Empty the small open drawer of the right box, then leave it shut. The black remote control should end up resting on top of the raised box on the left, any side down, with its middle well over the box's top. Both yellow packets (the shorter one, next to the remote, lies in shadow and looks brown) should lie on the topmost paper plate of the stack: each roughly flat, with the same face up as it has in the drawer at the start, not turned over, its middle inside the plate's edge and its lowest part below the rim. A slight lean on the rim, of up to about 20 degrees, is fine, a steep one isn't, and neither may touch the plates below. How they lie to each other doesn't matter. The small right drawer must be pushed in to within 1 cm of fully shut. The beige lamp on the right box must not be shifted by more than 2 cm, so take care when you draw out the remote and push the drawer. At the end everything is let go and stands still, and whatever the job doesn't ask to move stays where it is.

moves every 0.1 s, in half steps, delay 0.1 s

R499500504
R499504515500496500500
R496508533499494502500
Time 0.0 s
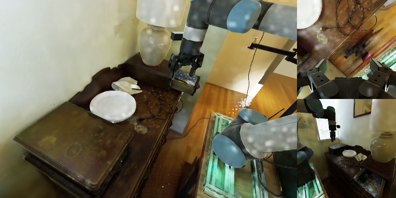C540 R548578381502600498593499537085

R496514554499488502500
R496520578499484504500
R499526603499480504500
R504532624500474506500
R511538644500470506500
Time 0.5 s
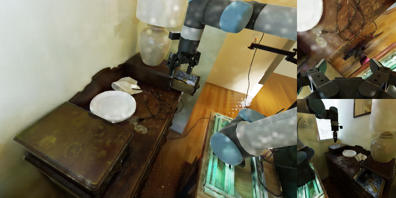C540 R547580389501600497590501543085

R522544661501468509500
R533550676501464509500
R549556686503462510500
R563562693503460508500
R579568695505458508500
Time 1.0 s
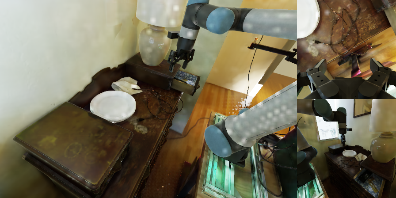C540 R550586414497600498581504558085

R594572695505458508500
R611574690506458507500
R622576684508458507500
R633576673508460507500
R640576659509462505500
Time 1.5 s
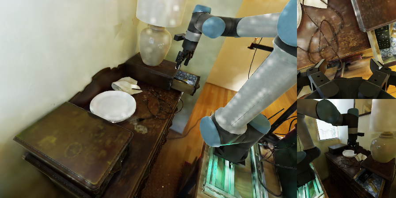C540 R564596443493600500566505575085

R644576643509464505500
R642572627509466504500
R636568610509468504500
R626560591507472503500
R611552575507476503500
